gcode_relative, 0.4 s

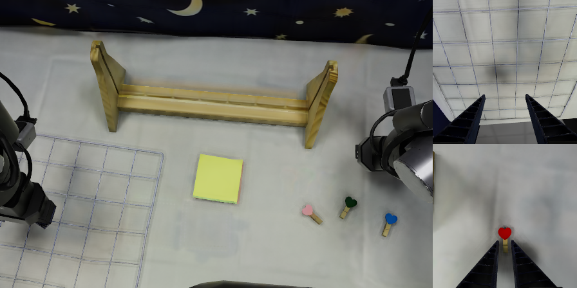R 433 -253 12, 35 3 -94, 9 -100 0, 22. L 263 320 89, -8 1 -100, -11 -99 0, 65. Camera 137 14 876, 33 2 -94, 7 -100 0

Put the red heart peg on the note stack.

T1 G91 G1 X4.0 Y2.2 Z4.3 A0.2 B-0.7 C0.2 S21.4
T2 G91 G1 X0.0 Y0.0 Z0.0 A0.0 B0.0 C0.0 S65.8
